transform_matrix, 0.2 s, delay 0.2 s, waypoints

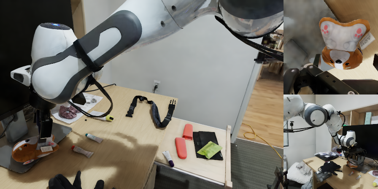R 799 138 109, 25 15 -95, -90 40 -18, 88. Camera 267 376 519, 48 -74 -46, -83 -56 5
matrix: -0.357 -0.899 0.255 0.799 -0.903 0.402 0.153 0.138 -0.240 -0.176 -0.955 0.109; gripper: 0.088

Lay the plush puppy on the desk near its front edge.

matrix: -0.344 -0.901 0.264 0.810 -0.905 0.393 0.161 0.142 -0.249 -0.184 -0.951 0.061
